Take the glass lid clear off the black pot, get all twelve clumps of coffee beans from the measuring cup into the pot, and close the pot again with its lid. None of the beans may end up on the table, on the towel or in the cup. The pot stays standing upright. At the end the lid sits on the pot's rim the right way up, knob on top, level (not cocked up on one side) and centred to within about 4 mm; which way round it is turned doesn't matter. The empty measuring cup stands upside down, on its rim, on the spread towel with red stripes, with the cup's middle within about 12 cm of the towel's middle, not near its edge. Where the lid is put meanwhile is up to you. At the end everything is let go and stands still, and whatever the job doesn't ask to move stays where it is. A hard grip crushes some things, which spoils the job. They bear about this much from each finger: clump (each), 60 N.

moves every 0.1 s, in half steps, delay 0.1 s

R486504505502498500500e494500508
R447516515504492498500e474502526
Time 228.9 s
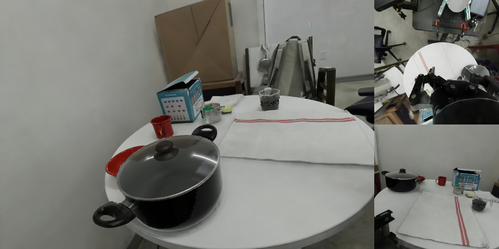C523 R572488377508598482425494434089e621387288

R386534525510482497500e447508553
R312558528514470495500e411516582
R242584520518462495500e373532606
R295570515512472495500e394530589
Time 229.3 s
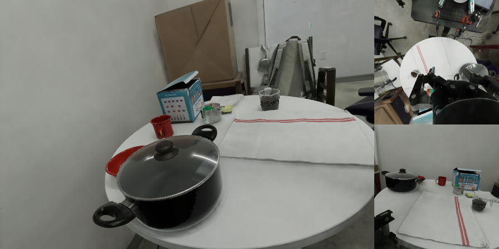C523 R551493378509599490435499424089e613388293

R266590493512468499500e374546592
R238606465512464503500e356562585
R295580475510474503500e386552563
R270598435508470506500e372568556
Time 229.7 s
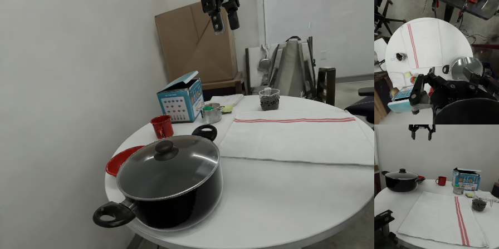C523 R516508371509600497449502414089e597394304

R262608405505470510500e367578546
R318580428505478508500e400564534
R322586406503478510500e398570526
R345578410501482510500e411566518
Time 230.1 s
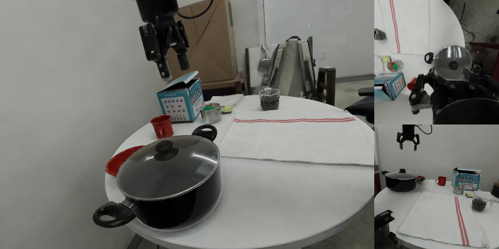C523 R487522355504600499462501407089e581402309

R376560428501486510500e429556514
R418538459502492506500e451540509
R454516491
R477500513
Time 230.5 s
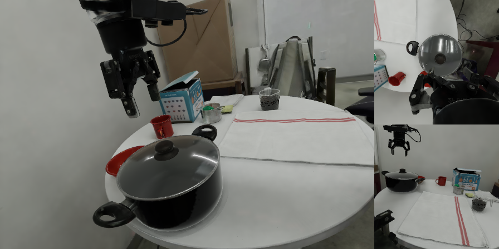C523 R473530344501600499469499405089e573408310

R487494517
R491494515
R493496514
R495500512
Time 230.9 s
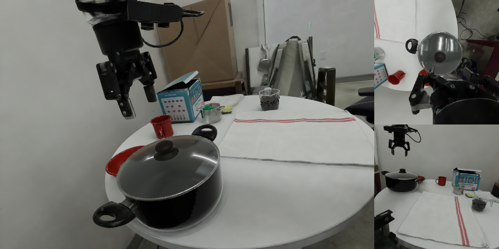C523 R472529345500600500469500405089e572409310

R498502506
hold
hold
hold
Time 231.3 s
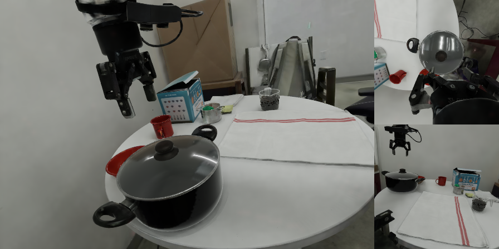C523 R471529346500600500468500405089e572409310

hold
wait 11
R505550510e485520513
R519646521e458558535
R528694526e445580545
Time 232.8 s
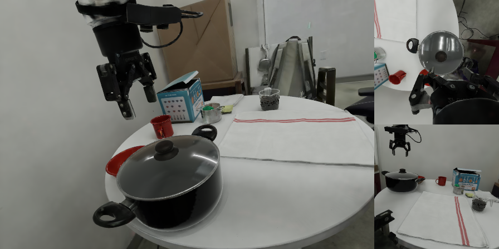C523 R472533346501600500469500405089e570412312

R523670523e453570539
R513610517
R499542512
R491500509
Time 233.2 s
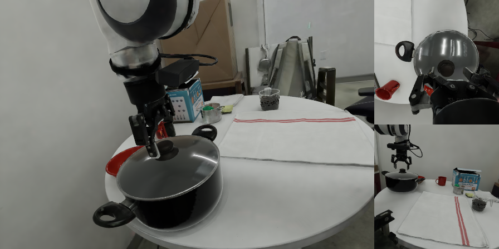C523 R477555348503600498468499405089e565420316

R489488509
R492492507
R498496506
hold
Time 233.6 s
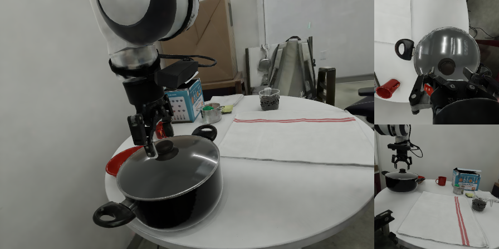C523 R475554349500600499468500405089e565420316

R504500502
R506502500
R506502498
R506502496
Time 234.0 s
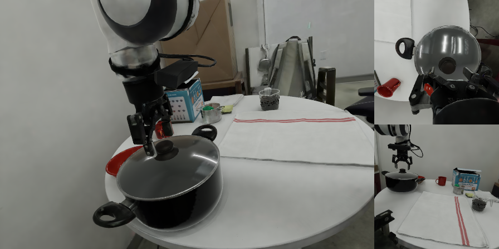C523 R475554350500600500468500405089e565420316

R506500496
R504498498
hold
hold
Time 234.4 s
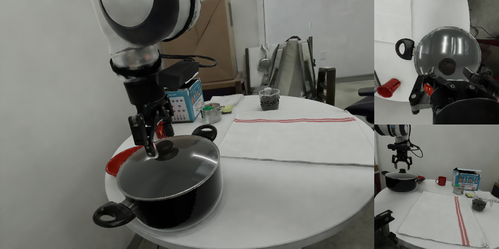C523 R475554349500600500468500405089e565420316

hold
hold
hold
hold
R500502500498500500460
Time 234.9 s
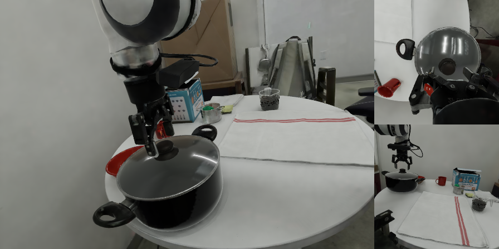C523 R475554349500600500468500405089e565419316

R500500500498500500460
R500500500498500500460
R500500500498500500460
R500500500498500500460
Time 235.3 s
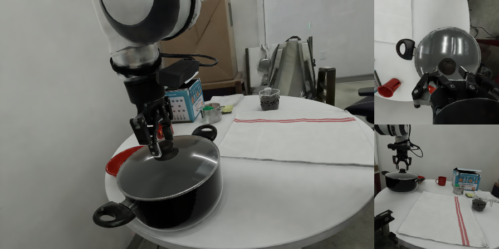C523 R475554349500600500468500405059e565419316

R500500500498500500460
R500494500498500500460
R500488498498500500460
R506466498498500500460
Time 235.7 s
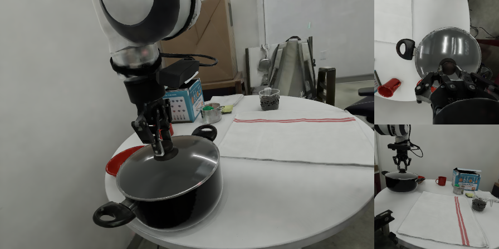C523 R475554350500600500468500405046e565419316

R512444497498500500460
R536420494
R559402490
R583412483
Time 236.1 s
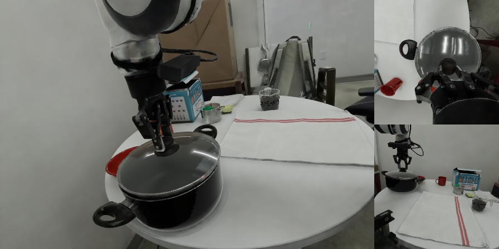C523 R478549350500600501469500405046e569415315

R600428478
R606446475
R606462475
R602470476
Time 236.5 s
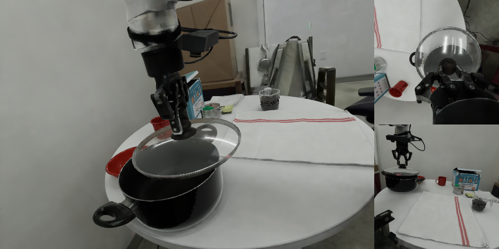C523 R492543349502600500469500405046e577406312

R600474478
R575474481
R573474483
R575474483502500506490
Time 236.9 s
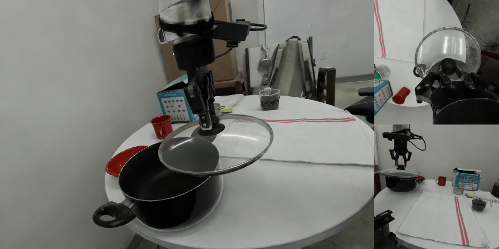C523 R506543347503600499469500405046e584401309

R583474483502500506490
R567474486502502506490
R571474488502502506490
R573474489504500506490
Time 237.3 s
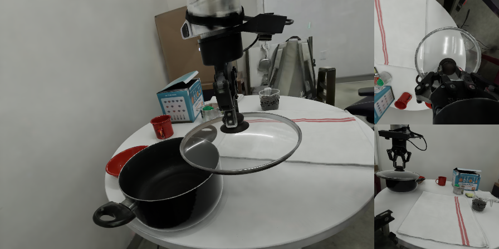C523 R518543345503600498468499405046e590397306

R581476489504500506490
R565474490504500506490
R567484492504500506490
R567494494504500506490
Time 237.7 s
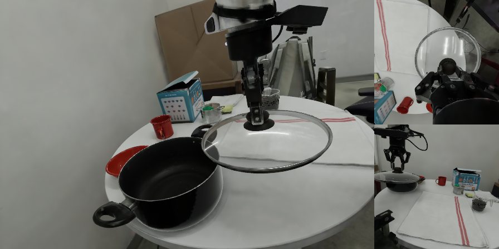C523 R530544343503600498469499405046e596394304

R564502496504502506490
R556524500504502506490
R546542501504502506490
R532544504504500504490
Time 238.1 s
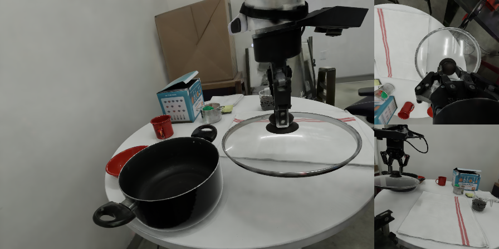C523 R541548341502600498468499405046e597393304

R514562507
R499578512
R487586513
R477596511
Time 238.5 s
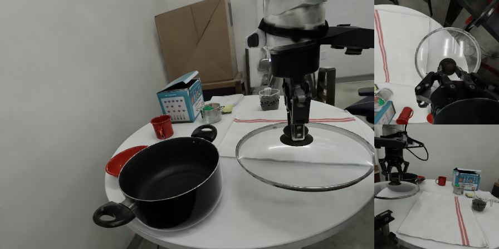C523 R546558340502600499469499405046e593397309

R469600512
R463584516
R463576518
R463568518
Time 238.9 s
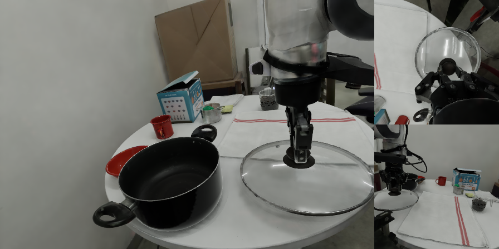C523 R546570340502600498470499405046e583405316

R467552518504504504490
R471540516504504504490
R473530514504504504490
R475524512
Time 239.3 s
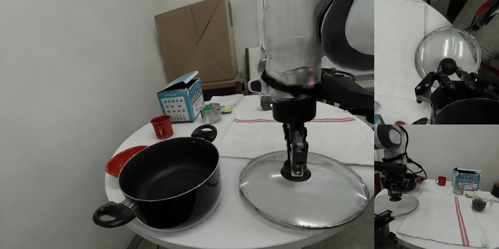C523 R545577341501600498469499405046e577411320

R475520510
R477522511
R477522511
R477522509
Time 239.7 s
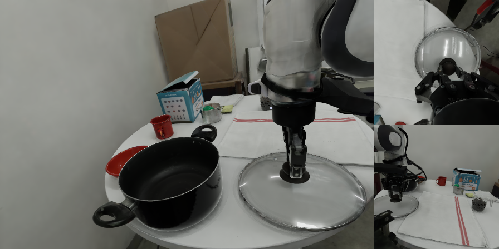C523 R544578341501600499469499405046e576412320

R479522509
R479520509
R479510509
R479500509
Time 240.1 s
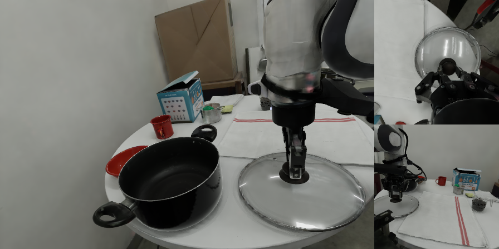C523 R544578341501600499468499405046e576412320

R479498509502500502540
R479498509502500502540
R479494509502500502540
R482490507502502500535
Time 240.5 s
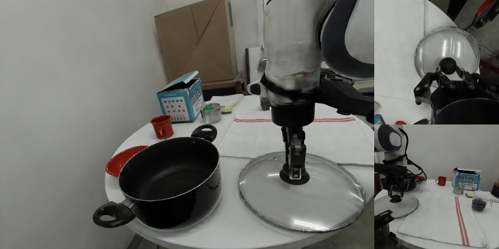C523 R544578341501600499469499405062e576412320

R484476505502502500527
R486462505500502500519
R488430503500502500510
R492402499
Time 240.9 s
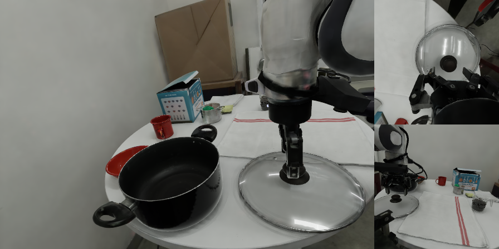C523 R542575342500600500469500405089e579409319

R496378496
R502362496
R506374494
R510392495
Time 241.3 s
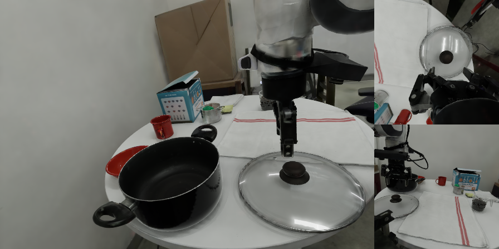C523 R540560343500600500468500405089e588400313

R510428493
R508458493
R506480492
R504492494
